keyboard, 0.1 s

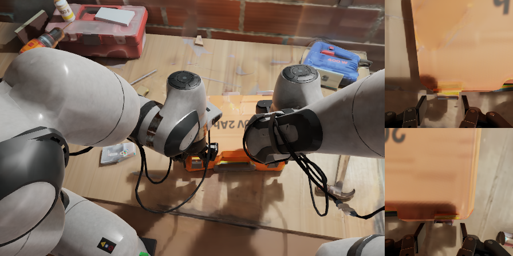R 178 834 395, 0 100 -7, 100 0 0, 54. L -58 840 396, -1 100 -7, 100 1 -3, 54. Camera 915, -7 85 53, 100 8 0

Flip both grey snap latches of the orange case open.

-
